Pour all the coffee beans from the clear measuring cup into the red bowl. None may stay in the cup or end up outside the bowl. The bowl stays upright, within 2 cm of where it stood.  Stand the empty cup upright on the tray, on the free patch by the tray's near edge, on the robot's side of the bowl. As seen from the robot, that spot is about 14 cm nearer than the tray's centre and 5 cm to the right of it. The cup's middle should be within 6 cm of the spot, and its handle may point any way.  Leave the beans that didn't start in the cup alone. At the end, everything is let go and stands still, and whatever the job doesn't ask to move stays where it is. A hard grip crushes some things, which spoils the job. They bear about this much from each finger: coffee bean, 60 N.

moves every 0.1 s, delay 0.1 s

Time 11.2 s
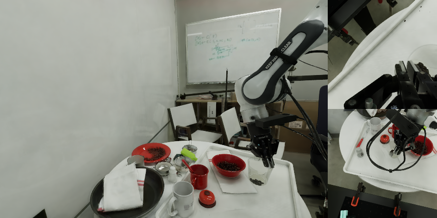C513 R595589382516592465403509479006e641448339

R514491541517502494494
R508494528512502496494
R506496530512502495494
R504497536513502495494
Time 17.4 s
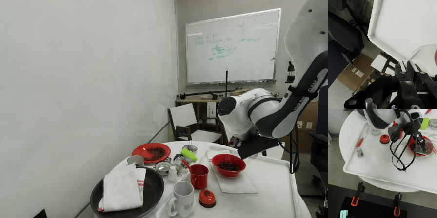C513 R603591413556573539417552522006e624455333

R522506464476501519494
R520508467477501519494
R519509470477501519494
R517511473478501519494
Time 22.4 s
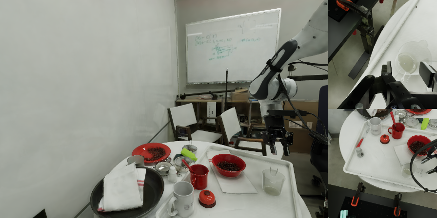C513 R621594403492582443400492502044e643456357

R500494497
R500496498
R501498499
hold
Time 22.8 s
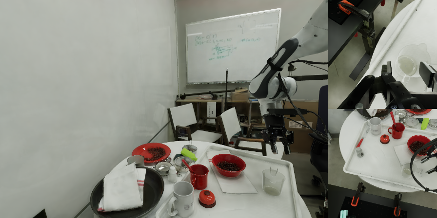C513 R621592402493581442400492501044e643455356

R501501498
R500501498
hold
hold
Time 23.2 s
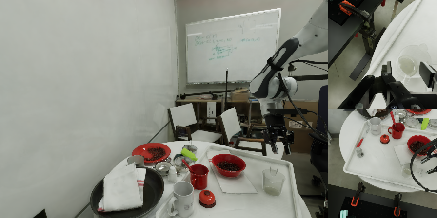C513 R622592402493581442400493501044e643455356

hold
hold
hold
hold
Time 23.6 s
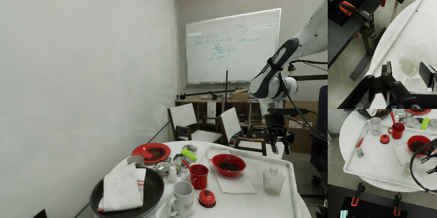C513 R621592402493581442400492501044e643455355

hold
hold
hold
hold
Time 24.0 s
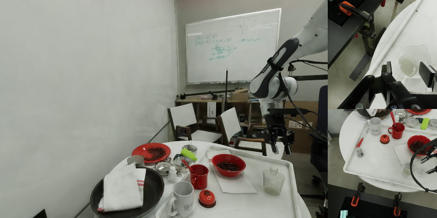C513 R621592402493581442400492501044e643455355

hold
hold
hold
hold
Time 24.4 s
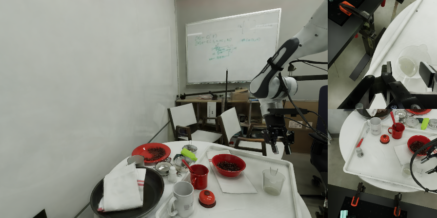C513 R621592402493581442400492501044e643455355

done
